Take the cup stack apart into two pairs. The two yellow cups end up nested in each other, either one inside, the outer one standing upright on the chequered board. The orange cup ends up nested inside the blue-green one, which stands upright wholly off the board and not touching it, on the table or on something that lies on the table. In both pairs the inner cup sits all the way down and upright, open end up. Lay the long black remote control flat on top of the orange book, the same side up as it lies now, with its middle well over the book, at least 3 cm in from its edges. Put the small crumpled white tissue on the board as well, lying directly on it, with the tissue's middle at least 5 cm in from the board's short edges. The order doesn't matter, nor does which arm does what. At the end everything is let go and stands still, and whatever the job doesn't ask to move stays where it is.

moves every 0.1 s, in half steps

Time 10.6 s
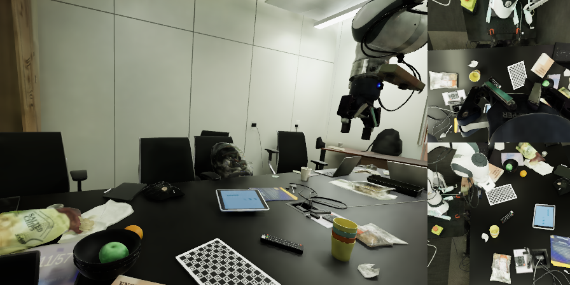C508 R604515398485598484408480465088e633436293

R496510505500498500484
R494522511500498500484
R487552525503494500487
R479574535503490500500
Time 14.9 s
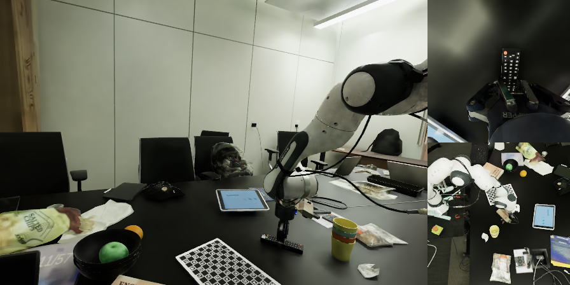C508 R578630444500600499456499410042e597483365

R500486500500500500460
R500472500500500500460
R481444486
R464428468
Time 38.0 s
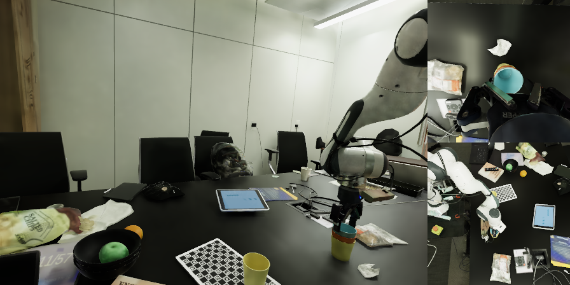C508 R631605432500600499410499457088e616458352

R500512503
R499504502
R499498502502500501460
R500498500502500501460
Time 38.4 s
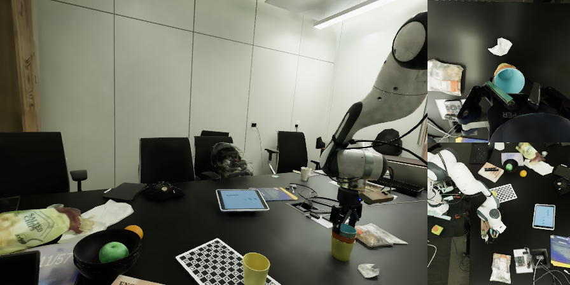C508 R631606433499600499410499457082e616459352

R501498498500500500460
R501498498501500498460
R501486498501500498460
R501474498500500500460
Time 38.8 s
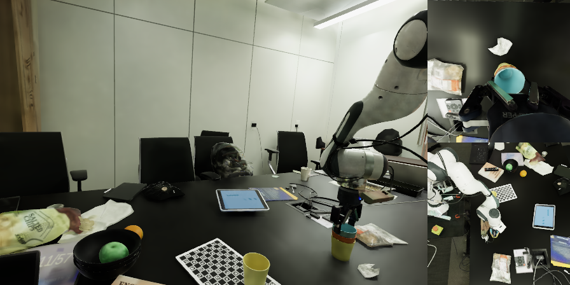C508 R631605433500600500410500457078e617458351

R501446498
R501426498
R500402497
R501392496
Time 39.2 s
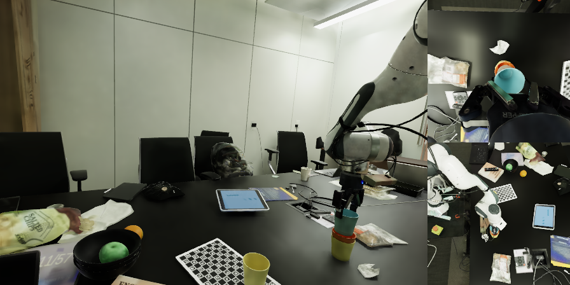C508 R631588433499600500410499457078e618451343

R492410514
R483434530
R465486564
R455518584
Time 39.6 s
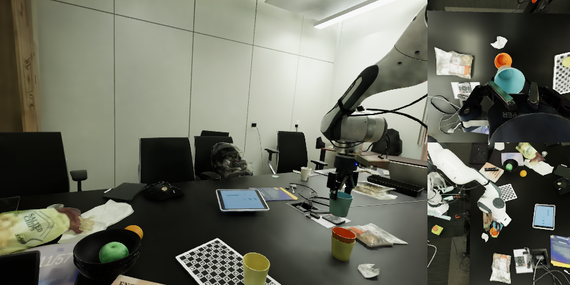C508 R626577441499600500410500457078e617450341

R451560590
R455582584
R472594559
R482596541
